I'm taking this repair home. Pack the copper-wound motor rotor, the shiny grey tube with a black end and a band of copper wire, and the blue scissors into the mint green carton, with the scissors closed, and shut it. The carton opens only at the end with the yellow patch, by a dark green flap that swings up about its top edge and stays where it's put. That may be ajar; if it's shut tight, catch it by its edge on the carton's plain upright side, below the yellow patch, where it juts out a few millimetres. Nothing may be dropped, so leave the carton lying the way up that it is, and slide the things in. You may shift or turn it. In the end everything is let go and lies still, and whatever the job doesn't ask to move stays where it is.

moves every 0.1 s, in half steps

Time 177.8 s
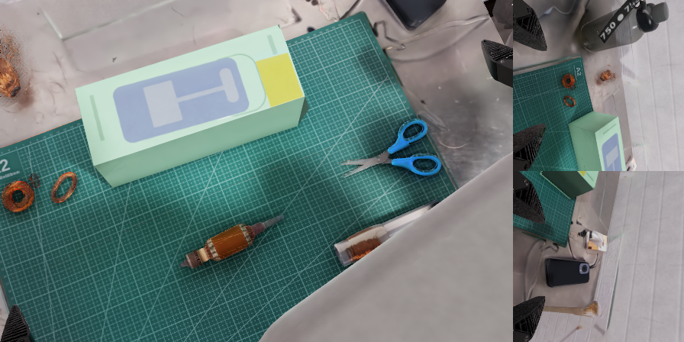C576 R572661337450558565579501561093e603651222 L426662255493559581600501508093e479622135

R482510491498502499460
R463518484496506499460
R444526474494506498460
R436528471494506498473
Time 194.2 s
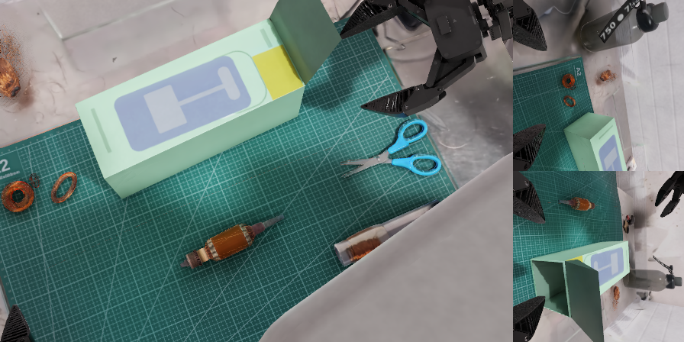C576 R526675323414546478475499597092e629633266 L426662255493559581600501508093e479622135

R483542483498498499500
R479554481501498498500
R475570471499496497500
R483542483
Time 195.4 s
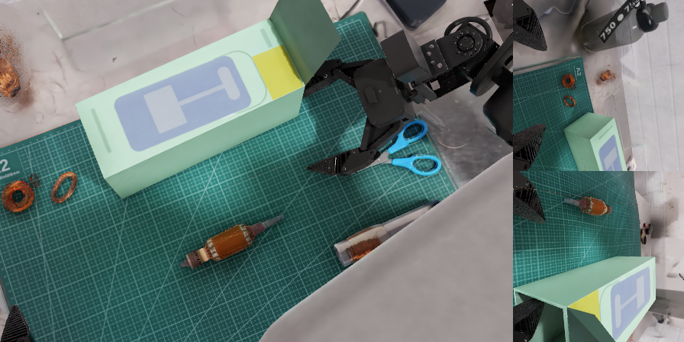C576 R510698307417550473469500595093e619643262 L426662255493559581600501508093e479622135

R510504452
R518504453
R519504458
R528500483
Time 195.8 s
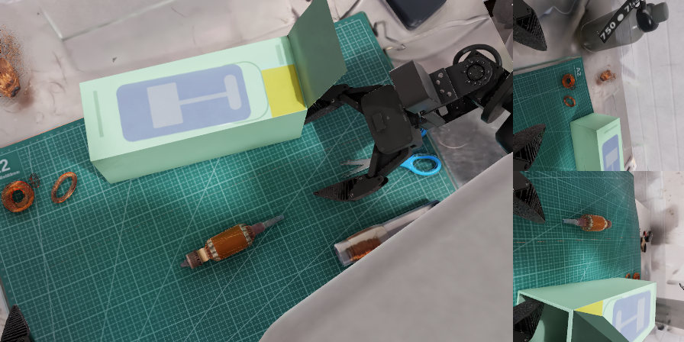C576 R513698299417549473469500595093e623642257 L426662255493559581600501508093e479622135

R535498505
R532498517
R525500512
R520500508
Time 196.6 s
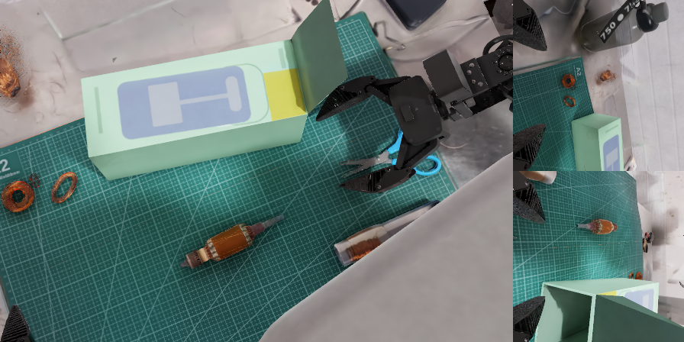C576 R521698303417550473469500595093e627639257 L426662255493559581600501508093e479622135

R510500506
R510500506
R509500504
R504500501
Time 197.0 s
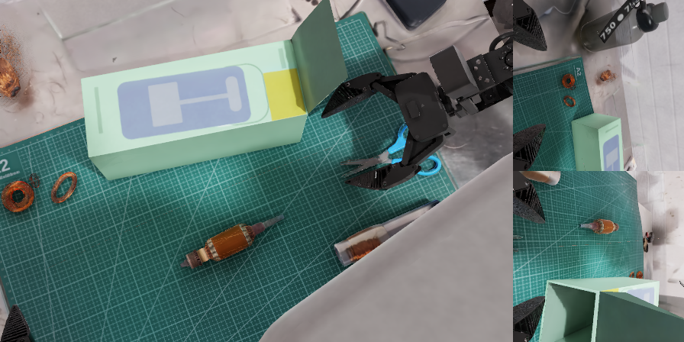C576 R523697303417550473469500595093e628638257 L426662255493559581600501508093e479622135

hold
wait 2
R525500501
R548500504
R569504510
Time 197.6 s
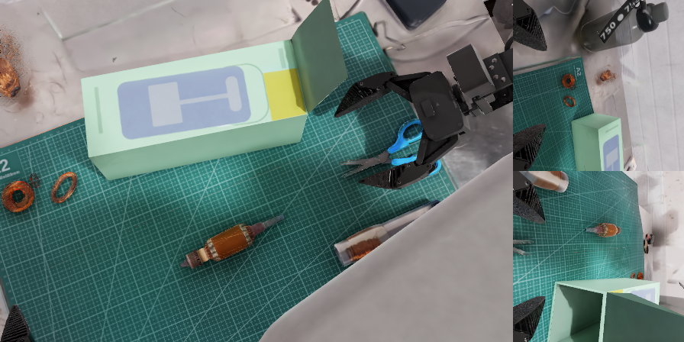C576 R529697304417549473469500595093e630636256 L426662255493559581600501508093e479622135

R574504509
R575504510
R575504510
R570502508
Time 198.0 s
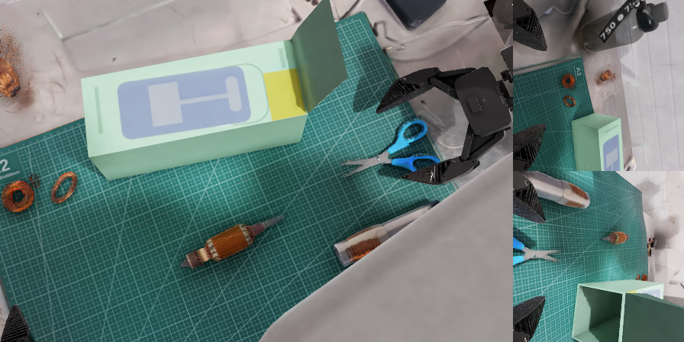C576 R544697305417549473469500595093e635632255 L426662255493559581600501508093e479622135

R559504508
R536502506
R528508505
R527512502
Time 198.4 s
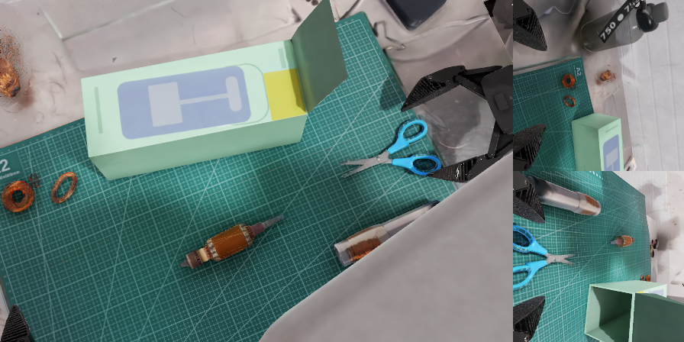C576 R551698306417549473469500595093e637630255 L426662255493559581600501508093e479622135

R526514504
R514508503
R504510501
R500512500
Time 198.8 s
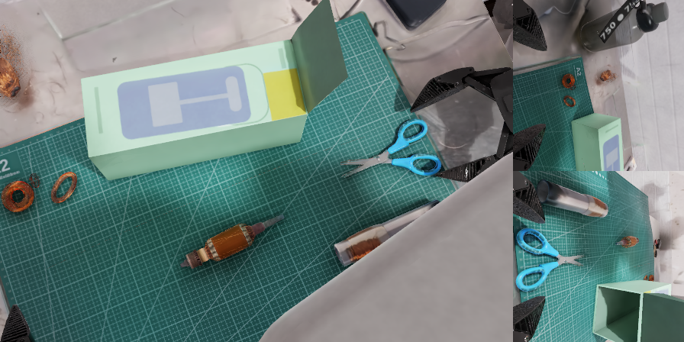C576 R554700307417550473469500595093e637631255 L426662255493559581600501508093e479622135

R499514497
R498512499
R498512499
R500514500
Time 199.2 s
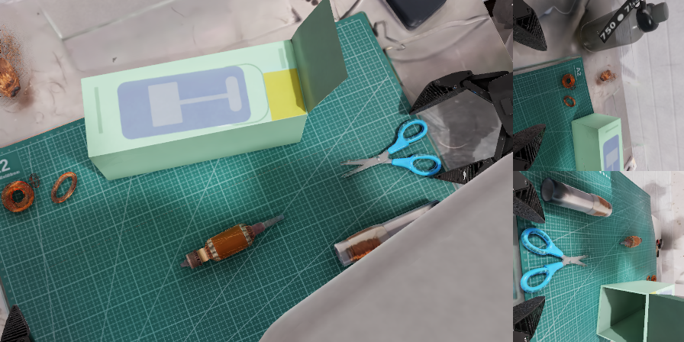C576 R555703307417550473469500595093e636632255 L426662255493559581600501508093e479622135

R500512500
R498506499
hold
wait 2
R496506499503498499500
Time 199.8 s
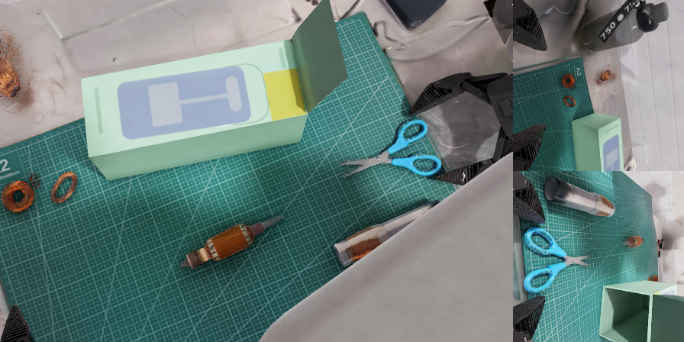C576 R555704307418550473469500595093e635633255 L426662255493559581600501508093e479622135

R496510500
R497508503
R499508502
R499510502
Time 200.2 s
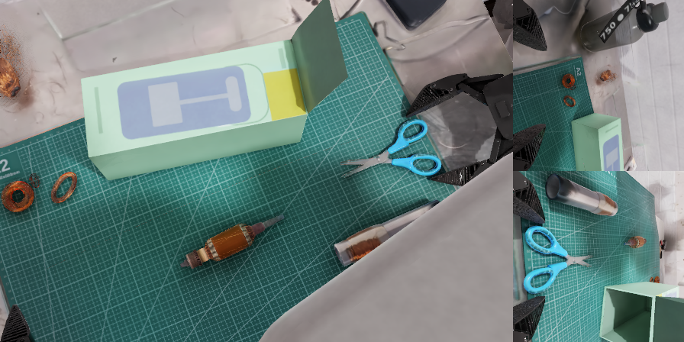C576 R554705307418550473468499595093e634634255 L426662255493559581600501508093e479622135

R500512500
R500500500
R500500500500500500500
hold
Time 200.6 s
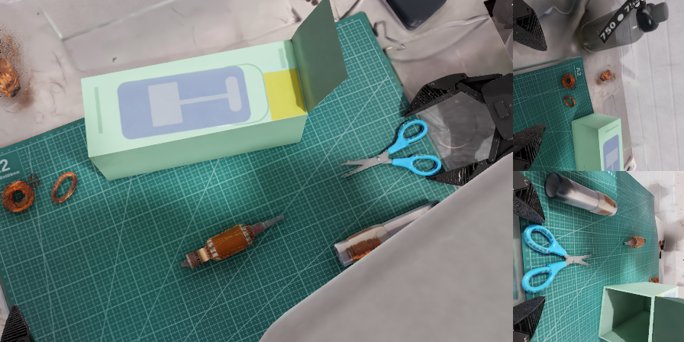C576 R554705307418550473468499595093e633634256 L426662255493559581600501508093e479622135

hold
hold
hold
R504498501500500500460
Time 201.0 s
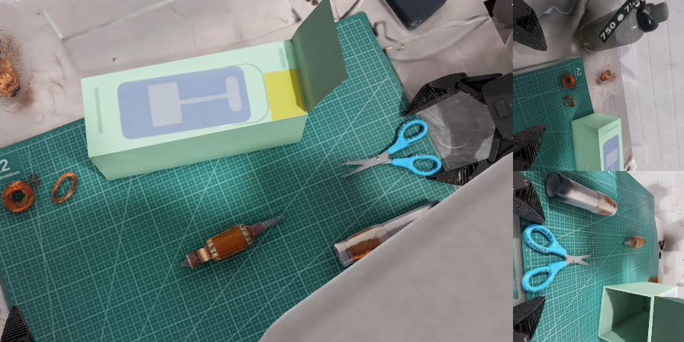C576 R554705307417550473468499595093e633634256 L426662255493559581600501508093e479622135

R509496504500500500460
R511496504500500500460
R513500505501500498460
R512502503499500497460
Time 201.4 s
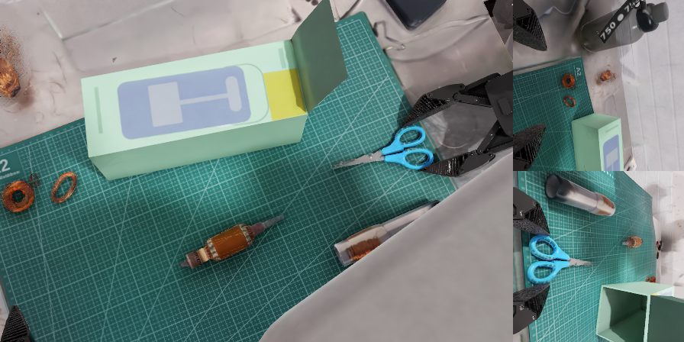C576 R554704308417549473468498595064e633634256 L426662255493559581600501508092e479622135

R512502503499500497460
R508502501501502498460
R506502500
R502486505
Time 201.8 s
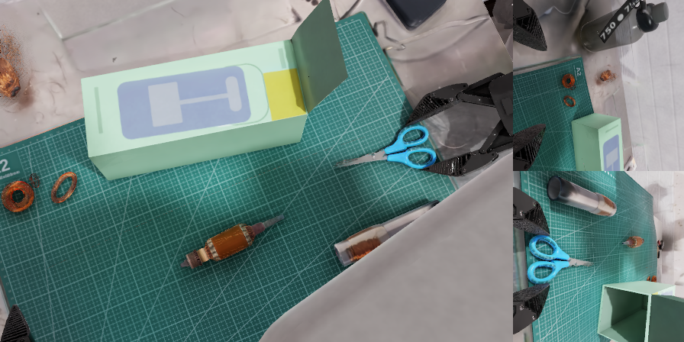C576 R555704308417549473468498595064e634633256 L426662255493559581600501508092e479622135

R501470509
R493464523
R488472530500502500490
R478484545500506500490
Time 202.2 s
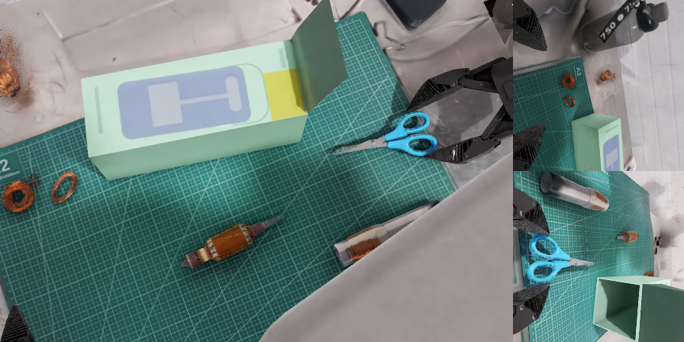C576 R554699311417550474469499595064e635632257 L426662255493559581600501508092e479622135

R474496556500508500490
R473502558500508500490
R476502551
R480502541500504500490
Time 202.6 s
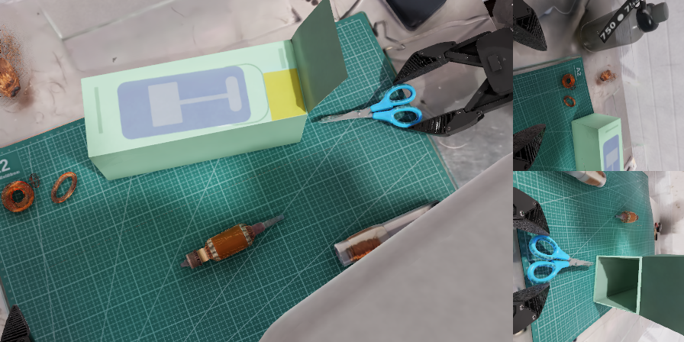C576 R549700322417550478474500597064e630635263 L426662255493559581600501508092e479622135

R482502534
R489502523499504502490
R490500520
R493500517
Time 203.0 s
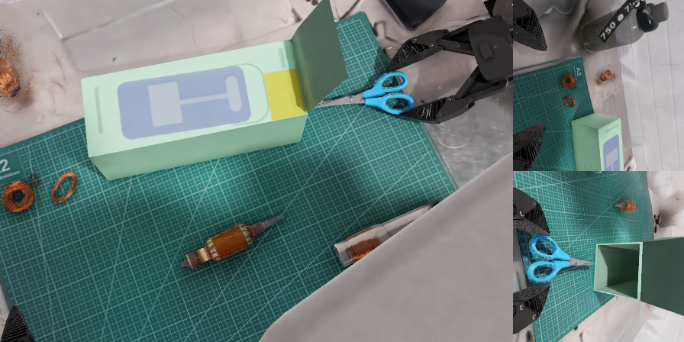C576 R547700327416550479476500597064e626636266 L426662255493559581600501508092e479622135

R492498516500502500490
R492500514
R493500512
R493500512
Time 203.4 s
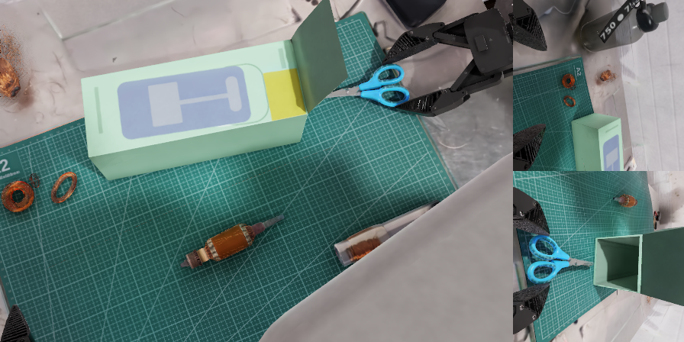C576 R546700330416550480477500597064e624637267 L426662255493559581600501508092e479622135

R494500510500502500490
R495500507
R499500504
hold
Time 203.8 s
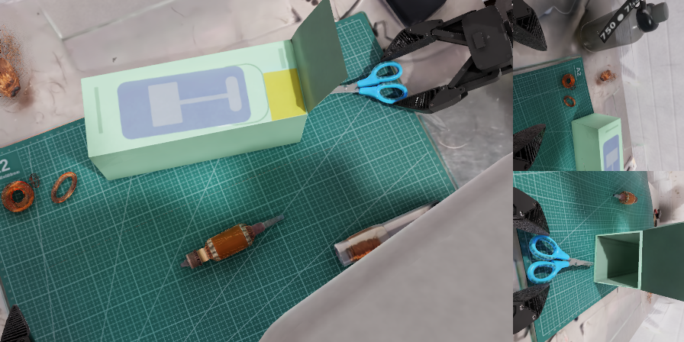C576 R546701331416550481478500598064e623637268 L426662255493559581600501508092e479622135

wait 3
R472500495
R449500489499500502490
R430498481500500506490
R427500482
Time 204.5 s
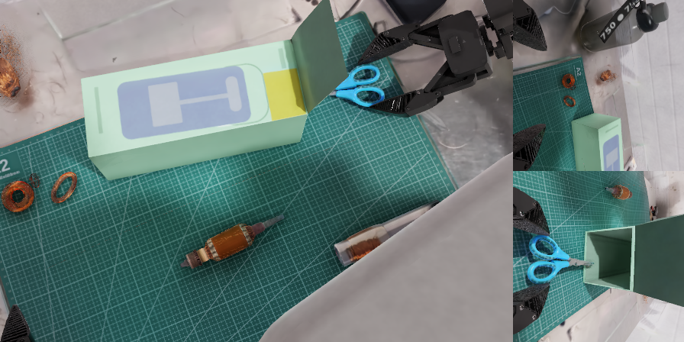C576 R536701329415549482479500598064e621639267 L426662255493559581600501508092e479622135

R436502483
R436502483499498504490
R437502486
R447502488
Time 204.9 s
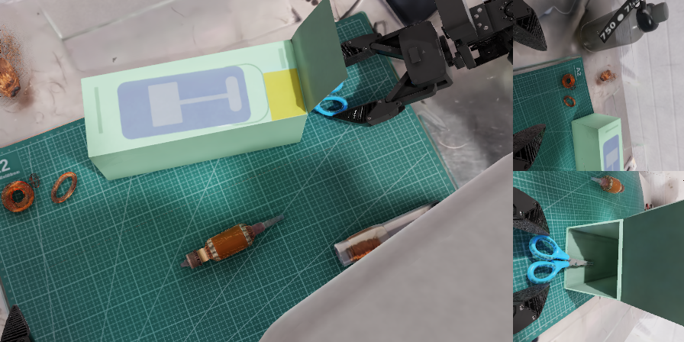C576 R523702326414547481478501598064e616642267 L426662255493559581600501508092e479622135

R457502490
R462502492e479514494
R465502491499500502490e480514492
R474498494
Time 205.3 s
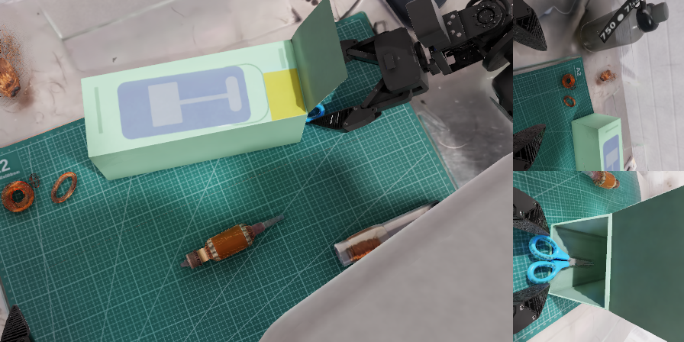C576 R516702324414546480478500598064e612644266 L426662255493559581600501508092e479622135

R482502497
R484502498
R484500498
R488502497
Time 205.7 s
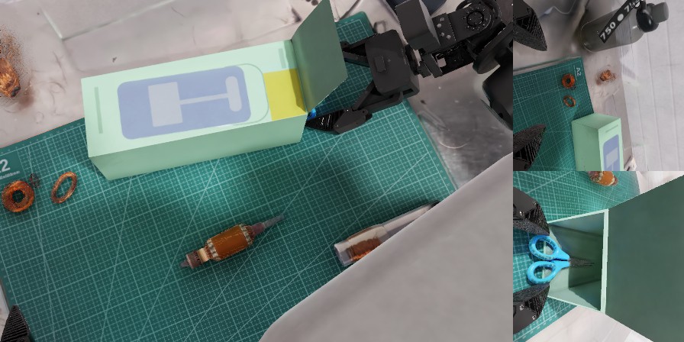C576 R513703324414546481478501598064e611645266 L426662255493559581600501508092e479622135

R488500497
R488500497
R488500497
R492500499
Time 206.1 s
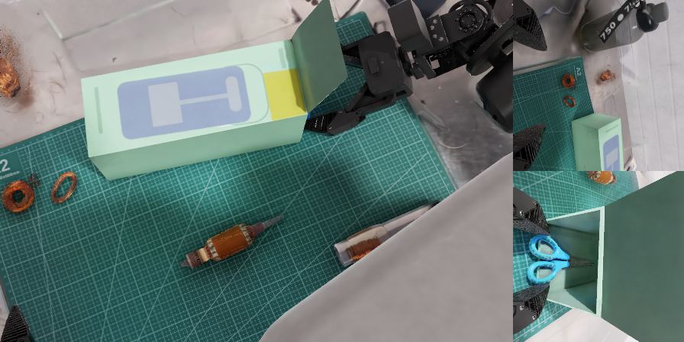C576 R511703323414546481478501598064e610646266 L426662255493559581600501508092e479622135

R496500500
hold
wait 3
R500506500
R500510500
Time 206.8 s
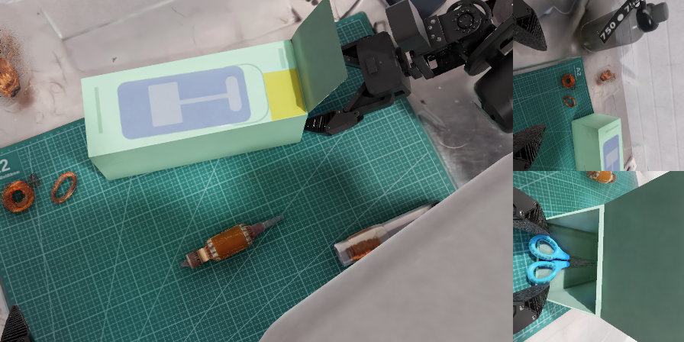C576 R510703323413546481478501598064e609646266 L426662255493559581600501508092e479622135

R500512500
R501514498
R500500500
R500500500500500500490
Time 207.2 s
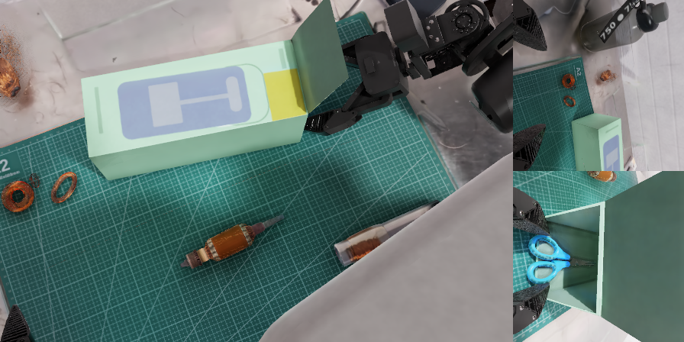C576 R510704324413546481479500598064e609646267 L426662255493559581600501508092e479622135

R502500501
hold
hold
hold
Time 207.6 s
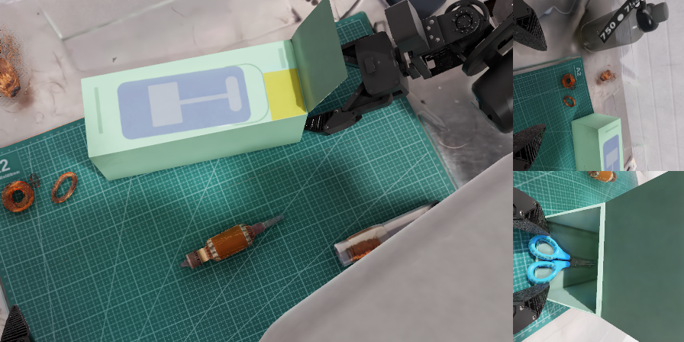C576 R510704324413546481478500598064e609646267 L426662255493559581600501508092e479622135

R503500499500500500514
R503500499500500500506
R501500498500500500505
hold
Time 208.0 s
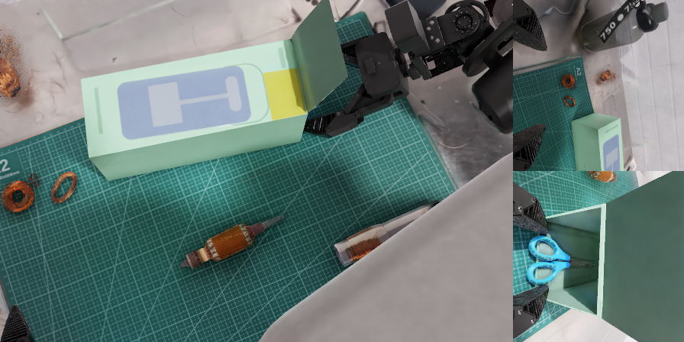C576 R510704323413546481478500598070e609646267 L426662255493559581600501508092e479622135

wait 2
R517498505501500498500
R532498506501500496500
R534498507500500496500
R517498500
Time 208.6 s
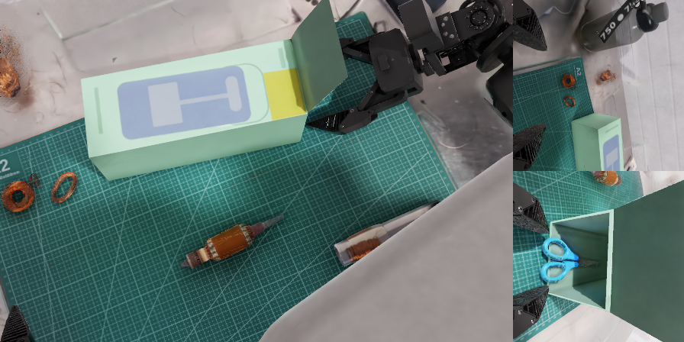C576 R515704324414548481478500598070e611645266 L426662255493559581600501508092e479622135

R513498501
R515500500501500498500
R518500503
R514498501
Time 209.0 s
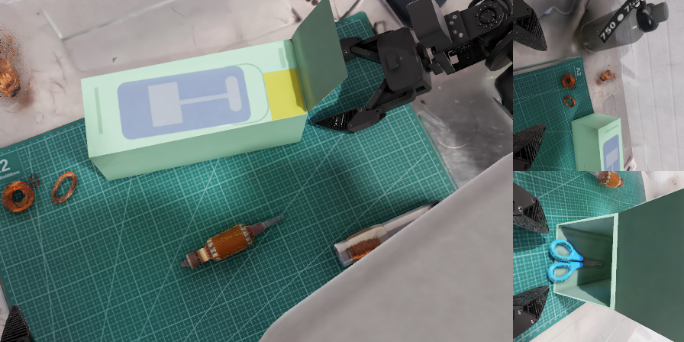C576 R518703325415549481479500598070e613644266 L426662255493559581600501508092e479622135

R513498501499500497500
R511498500
R510498502
R510500502
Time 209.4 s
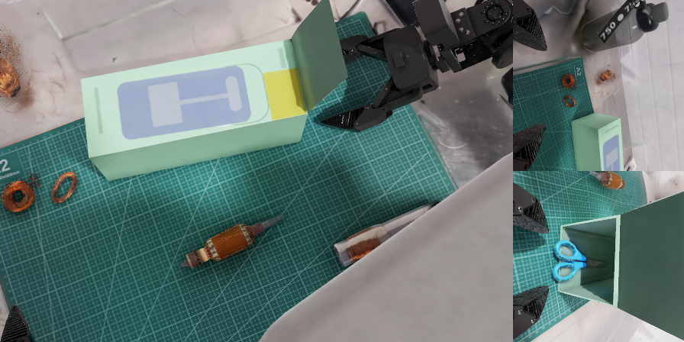C576 R520703325415550481479500598070e615643266 L426662255493559581600501508092e479622135

R506500500
hold
hold
hold
hold
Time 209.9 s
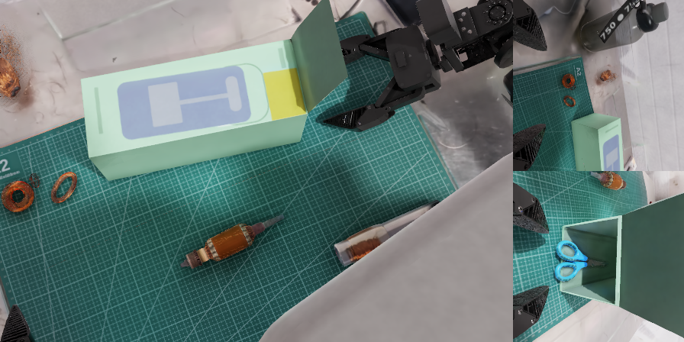C576 R521703325415550481479501598070e615643266 L426662255493559581600501508092e479622135

R493498497501500498460
R484498496501500498460
R472500494500500500464
R465502491500500500482
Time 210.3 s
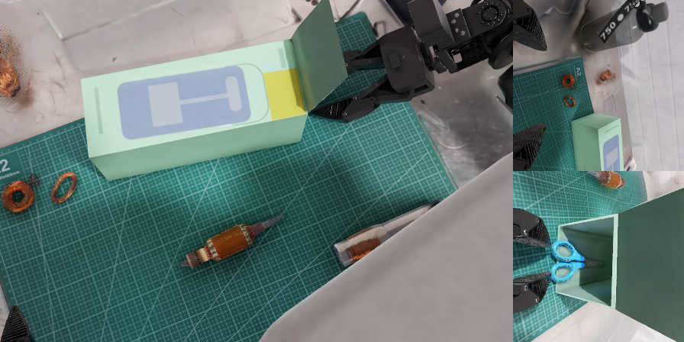C576 R518703324416550481479501598031e614644266 L426662255493559581600501508092e479622135

R459498490502500501493
R462496492
R468498494
R478500496
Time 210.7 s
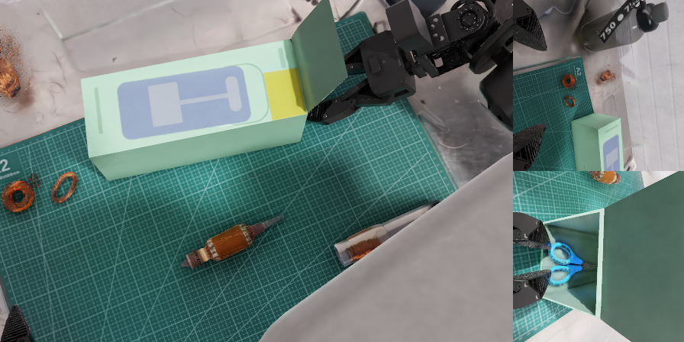C576 R512703323415550482479500598027e612645266 L426662255493559581600501508092e479622135

R480500496
R482500497
R482498497
R484498498
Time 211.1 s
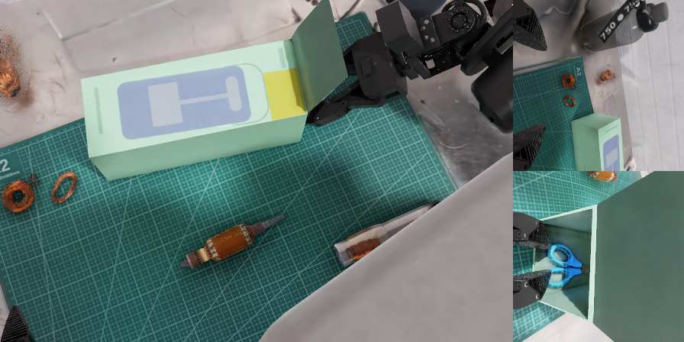C576 R509703323415550482479500598027e610645266 L426662255493559581600501508092e479622135

R484498498
R482498497
R486500497
R490500498
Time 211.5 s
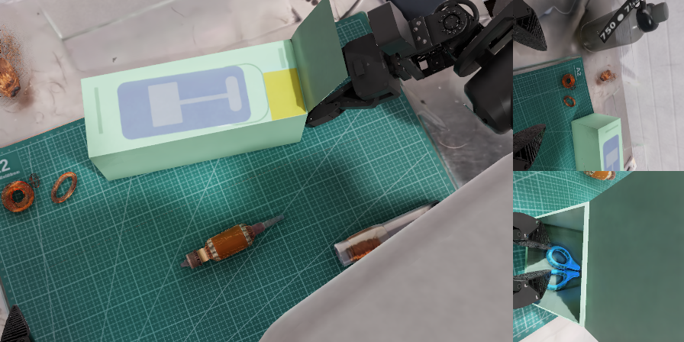C576 R507703322415550482479500598027e609646266 L426662255493559581600501508092e479622135

R496500500
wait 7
R520494504
R541488510
R565482515
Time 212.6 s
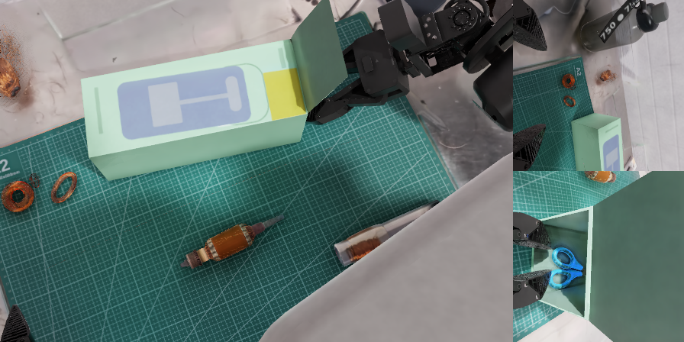C576 R511701323415550482479500598027e612645266 L426662255493559581600501508092e479622135

R569474516500498500500
R563474514
R562472511500496500500
R565472504
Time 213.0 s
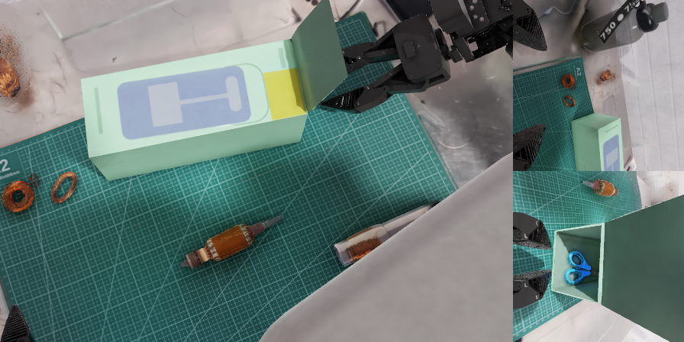C576 R524696325416550479477500597027e619641266 L426662255493559581600501508092e479622135

R565478489500496500500
R559484469500494500500
R556494451500492500500
R554496444501494498500
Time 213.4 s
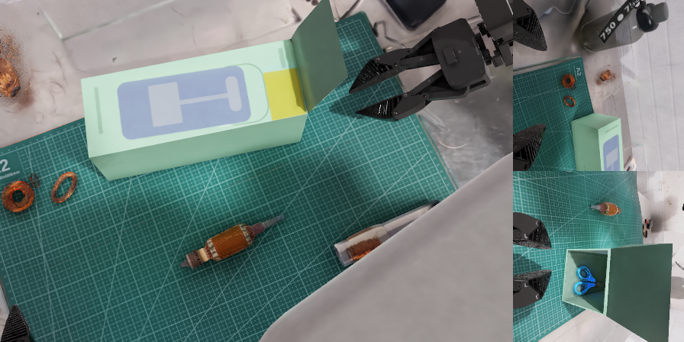C576 R535693319416550476473500596027e627637261 L426662255493559581600501508092e479622135

R547500445499494497500
R546498447500494500500e531488459
R550498444500494500500e530486456
R550500442498494499500
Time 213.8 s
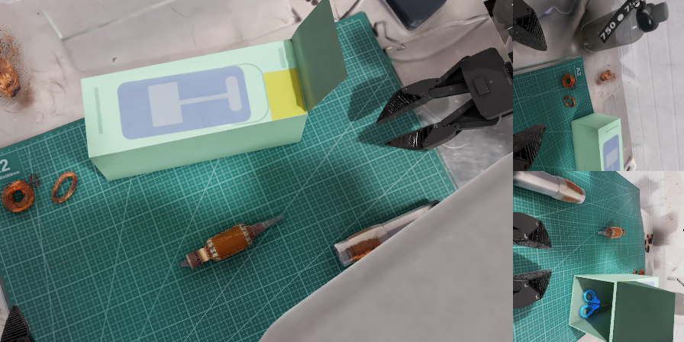C576 R544692308418550473469500595027e635633253 L426662255493559581600501508092e479622135

R551498441498494499500
R553498441500494500500
R552500443500494500500
R549500446498494499500
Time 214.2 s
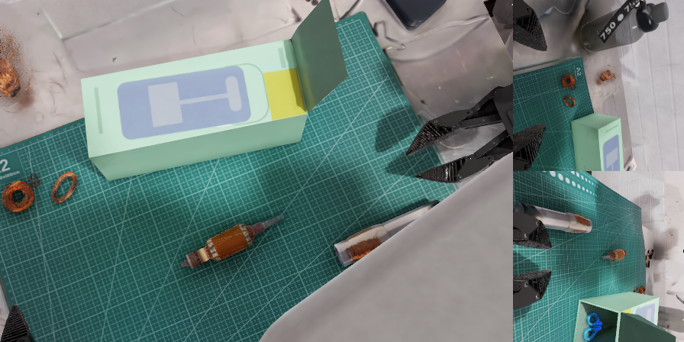C576 R553692297419550470465500594027e641628247 L426662255493559581600501508092e479622135

R542498452498494499500
R537498461
R529498469501496498500
R523500475
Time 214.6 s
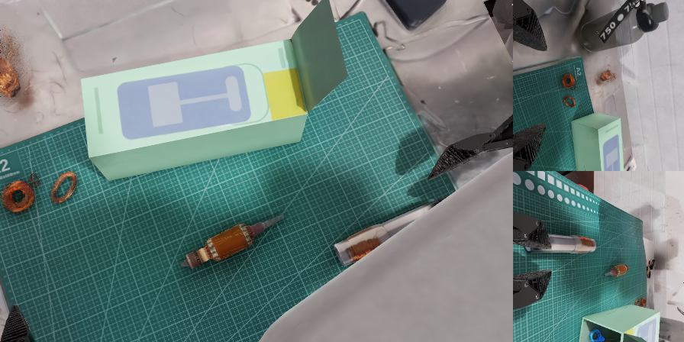C576 R559691290420550467462500593027e644624242 L426662255493559581600501508092e479622135

R518498481e503498482
R517498483e500500483
R512498485499498502500
R511500487
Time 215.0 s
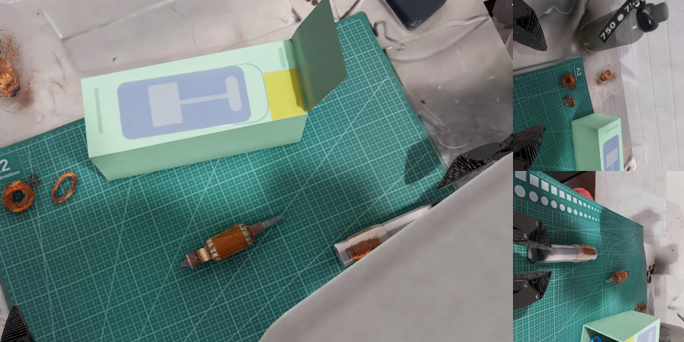C576 R562691287420550466461500592027e645623239 L426662255493559581600501508092e479622135

R510500491
R511498489
R511498489
R508498490500498500500
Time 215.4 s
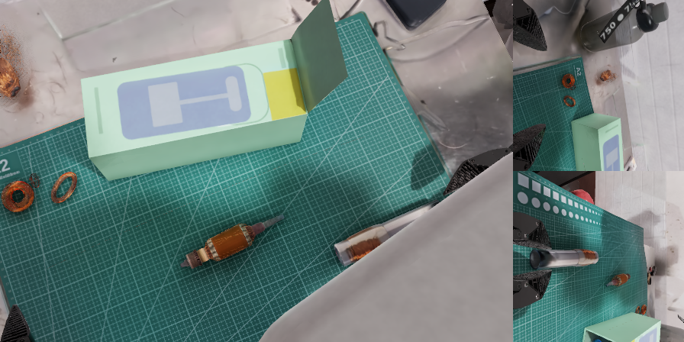C576 R564691285420550466461500592027e645622238 L426662255493559581600501508092e479622135

R505498493
R501498496
hold
hold
hold
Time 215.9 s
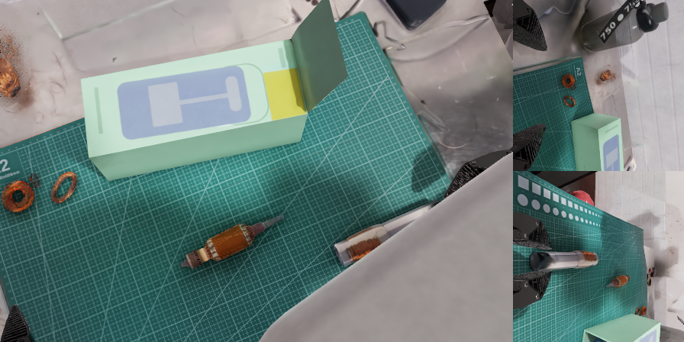C576 R564691284420550466461500592027e645623238 L426662255493559581600501508092e479622135

R493516497500498500533
R483532495500496500533
R484524496500498500526
R484520498500500500510
